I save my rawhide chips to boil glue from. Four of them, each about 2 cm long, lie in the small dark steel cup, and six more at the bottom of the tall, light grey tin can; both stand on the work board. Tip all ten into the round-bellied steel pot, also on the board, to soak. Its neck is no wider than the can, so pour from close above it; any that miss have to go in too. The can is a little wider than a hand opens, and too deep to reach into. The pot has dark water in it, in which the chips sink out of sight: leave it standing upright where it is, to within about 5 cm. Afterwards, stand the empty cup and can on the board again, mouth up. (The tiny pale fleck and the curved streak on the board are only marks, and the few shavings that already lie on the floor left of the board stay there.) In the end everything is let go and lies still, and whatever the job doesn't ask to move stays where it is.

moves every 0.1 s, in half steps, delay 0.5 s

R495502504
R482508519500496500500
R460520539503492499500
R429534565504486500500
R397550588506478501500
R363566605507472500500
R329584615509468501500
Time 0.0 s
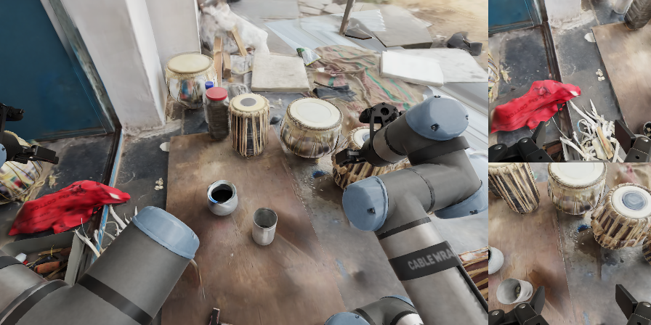C547 R578629368501587549600499499088 L356633374504588548600498496087

R296600616511462502500
R334582588509470501500
R311594579509466501500
R289608566510464503500
R254626554511458504500
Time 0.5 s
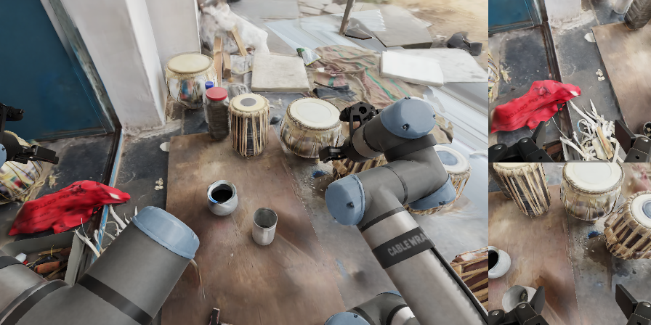C547 R565636380496586551600499509088 L356633374504588548600498496087

R299604537510466503500
R283616518510462503500
R271626494511460504500
R316602489508468502500
R298616469509464505500
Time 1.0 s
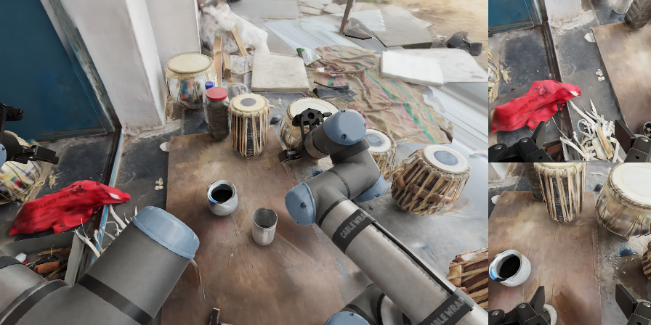C547 R535650394486583554596499527088 L356633374504588548600498496087

R290624446509460505500
R275636420509456508500
R323610430508464507500
R327612411508462507500
R338610397508462507500
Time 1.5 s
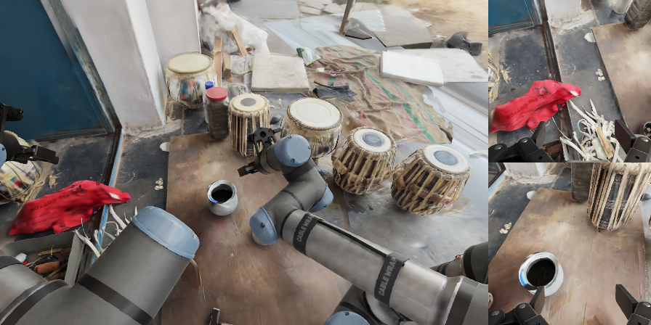C547 R504667395474580554589499545088 L356633374504588548600498496087

R339614379508460507500
R348614368509460508500
R364606364508462507500
R386592370508466507500
R411578384506470506500
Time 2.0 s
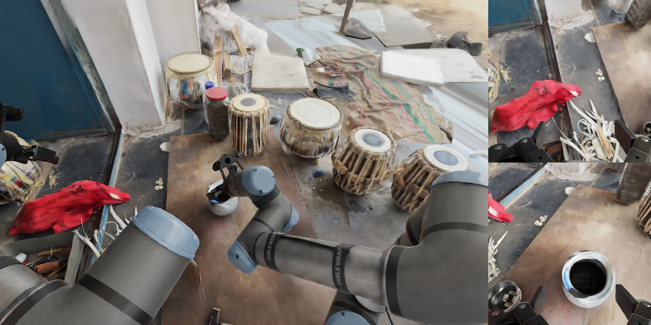C547 R475685385460576551579500562088 L356633374504588548600498496087

R432560404504476505500
R454544429502484504500
R472528453501490503500
R484518472502494501500
R492510486
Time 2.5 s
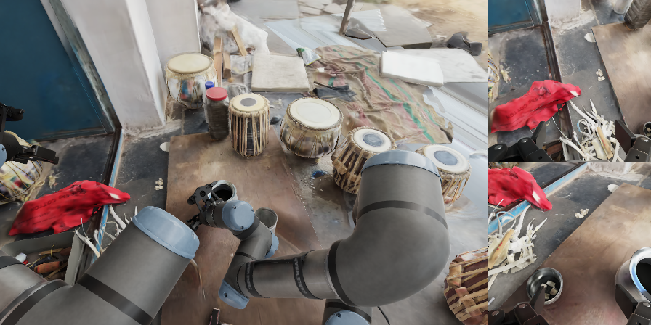C547 R454700366448573545565500576088 L356633374504588548600498496087

R495506492
R498504496
R499502497
hold
hold
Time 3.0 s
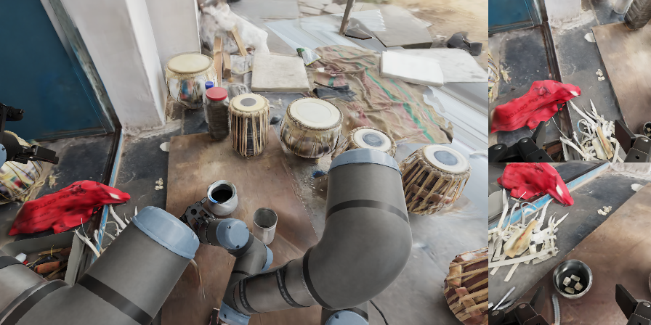C547 R448705358444571542560500580088 L356633374504588548600498496087

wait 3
R496512502
R492522505
R489532507
R485538510
R487538511
R487540511
R487540513
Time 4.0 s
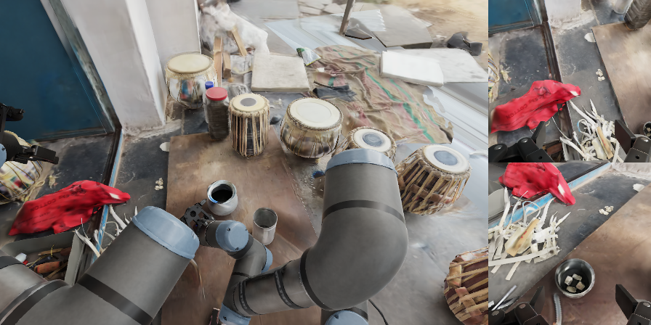C547 R448706357444571542559499580088 L356633374504588548600498496087

R486542512
R486544512
R486544512
R486544512
R486542512
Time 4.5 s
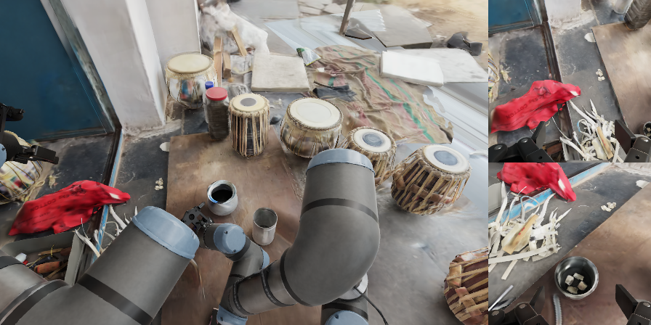C547 R446712358444571542559499581088 L356633374504588548600498496087

R489532510
R488528512
R488524512
R487524513
R487522513
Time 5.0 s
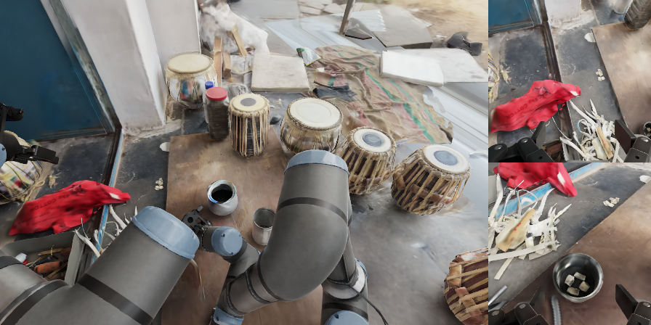C547 R443719359444571542559499581088 L356633374504588548600498496087

R487520513
R487518513
R488518512
R490516513
R491514511
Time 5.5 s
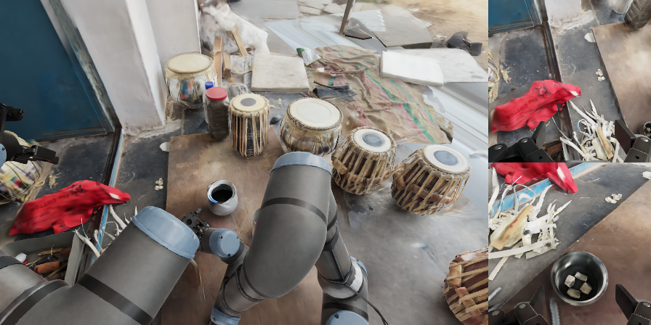C547 R442723361444571542559499581088 L356633374504588548600498496087

R491512511
R492510509
R492510509
R495508509
R495508509
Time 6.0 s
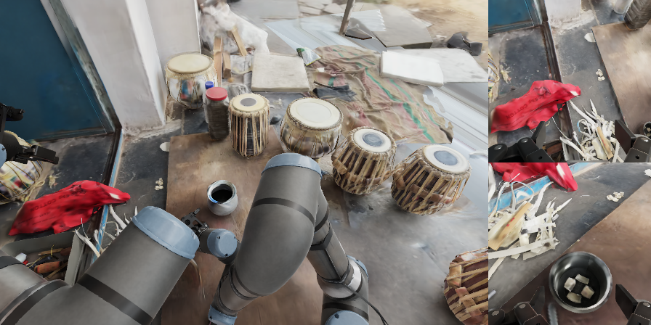C547 R440726362444571542559499581088 L356633374504588548600498496087

R496508507
R496506507
R496506507
R496506507
R496506507
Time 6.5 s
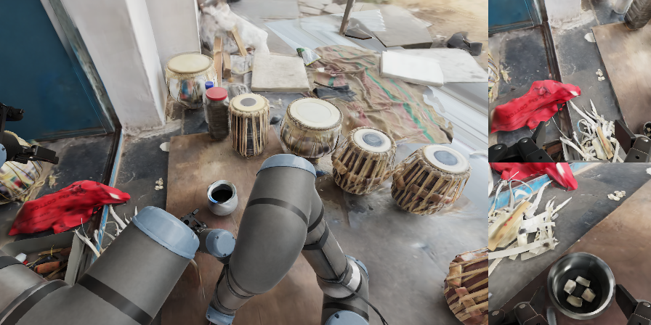C547 R439728363444571542559499581088 L356633374504588548600498496087

R496506507
R498506508
R498506508
R498506508
R496506507
